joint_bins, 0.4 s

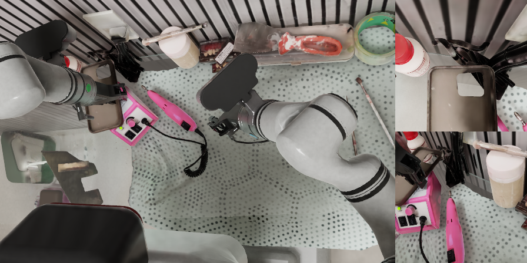R joints 17 109 -108 -114 -133 -82 179, 283 -39 81, 22 52 -83, 70 -67 -24, 41. L joints -43 -93 114 101 129 102 -254, 319 188 79, 11 3 -99, 22 -97 0, 18. Camera 140 -201 855, 13 26 -96, 3 -96 -26

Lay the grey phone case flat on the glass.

128 128 128 128 128 128 128 157 129 127 130 127 130 126 128 70
